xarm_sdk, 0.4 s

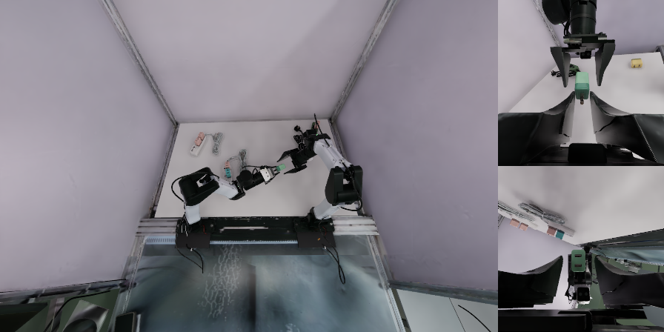R 265 -163 165, 1 56 -83, -85 -43 -30, 63. L 247 -123 164, 43 -90 7, -85 -43 -31, 26. Camera -190 -9 958, 50 3 -86, 0 -100 -4
right.set_servo_cartesian([264.6, -163.3, 164.9, -160.3, 28.2, -53.5])
right.set_gripper_position(642)
left.set_servo_cartesian([247.1, -122.6, 163.7, -76.6, -71.3, -167.0])
left.set_gripper_position(266)

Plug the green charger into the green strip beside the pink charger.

right.set_servo_cartesian([265.4, -161.8, 163.8, -160.3, 28.9, -53.3])
right.set_gripper_position(653)
left.set_gripper_position(110)
